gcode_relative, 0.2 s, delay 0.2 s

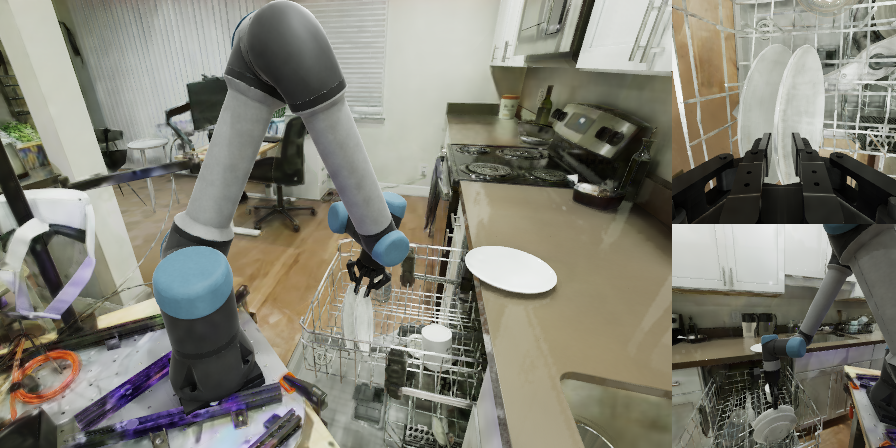R 440 86 -127, -15 17 -97, 61 -76 -23, 19. Camera -66 -488 463, 52 73 -44, 81 -59 0

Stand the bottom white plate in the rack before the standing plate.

G91 G1 X10.1 Y-12.7 Z29.0 A-4.3 B-3.5 C0.2 S18.6
